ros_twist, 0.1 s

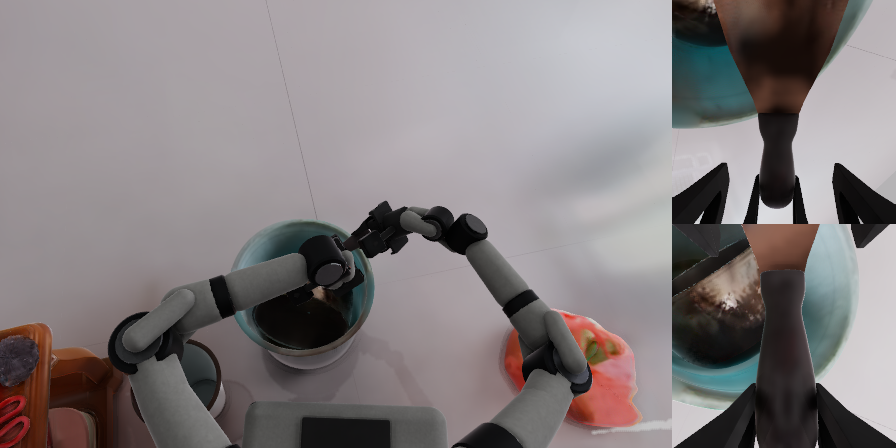R 507 -9 426, -1 69 -73, 68 53 50, 31. L 444 43 456, 58 6 -81, 64 57 51, 59. Camera 41 33 1373, 47 1 -88, 5 -100 1

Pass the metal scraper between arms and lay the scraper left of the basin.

right_twist: {linear: {x: 0.017, y: -0.005, z: 0.011}, angular: {x: 0.10, y: -0.06, z: 0.11}}
right_gripper: {position: 0.000}
left_twist: {linear: {x: 0.004, y: -0.022, z: -0.001}, angular: {x: 0.04, y: 0.00, z: -0.01}}
left_gripper: {position: 0.059}
